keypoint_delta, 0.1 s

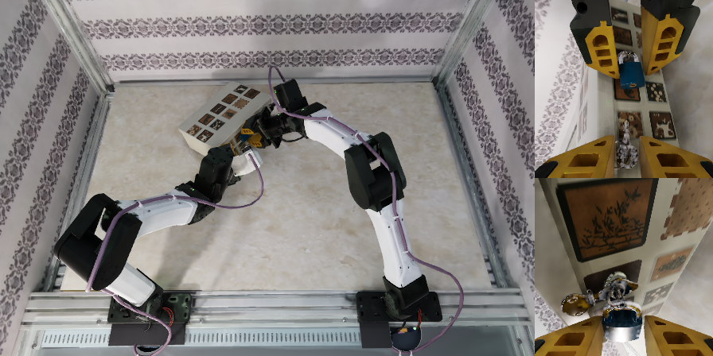R -75 850 615, -81 57 12, 50 79 -36, 23. L -114 824 543, 17 43 89, 41 79 -46, 12. Camera 953, -2 87 49, 100 2 0

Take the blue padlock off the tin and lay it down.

R506490501508513485484477499 L500500500495490505505509494
